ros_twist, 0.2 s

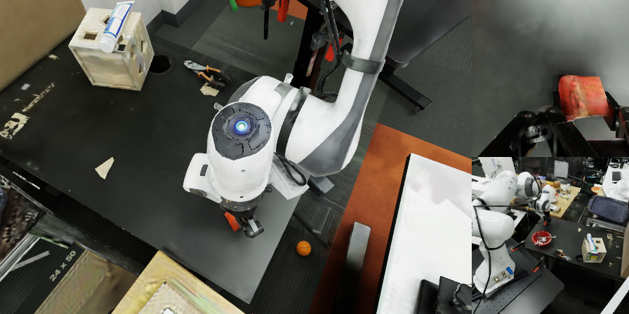R 638 270 21, 0 -1 -100, 19 98 -1, 45. Camera 766 409 653, -30 -35 -89, -76 66 0

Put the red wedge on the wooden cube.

twist: {linear: {x: -0.004, y: -0.070, z: 0.209}, angular: {x: 0.00, y: -0.01, z: -0.04}}
gripper: {position: 0.004}
